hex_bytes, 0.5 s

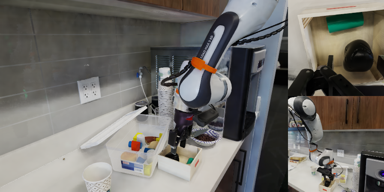R 120 411 629, -12 99 -1, -64 -9 -76, 67. Camera 488, -1 29 96, 100 3 0

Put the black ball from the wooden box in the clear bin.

7AC8177F87C97DD80E3D6
